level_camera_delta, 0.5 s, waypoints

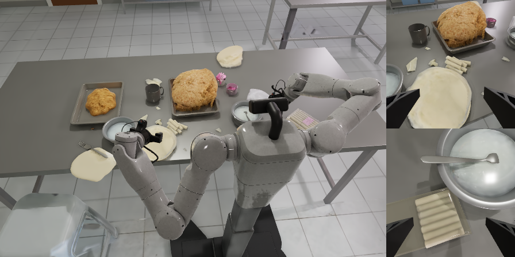R 432 1027 1008, -41 91 0, 10 4 99, 90. L -191 888 770, 21 58 79, 97 -1 -25, 90. Camera 1125, 0 75 67, 100 0 0

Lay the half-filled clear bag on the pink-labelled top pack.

R510513493502483501501
